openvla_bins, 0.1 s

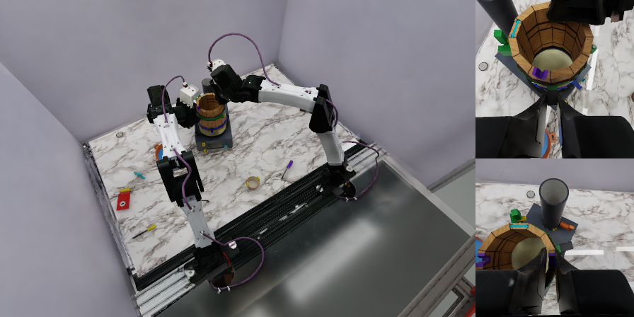R -81 -263 999, -46 -35 81, 82 -53 24, 13. L -167 -165 975, 57 -29 77, 76 54 -36, 15. Camera 940, 0 -53 -85

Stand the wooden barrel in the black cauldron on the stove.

128 129 130 128 127 128 0 129 129 130 128 127 127 0
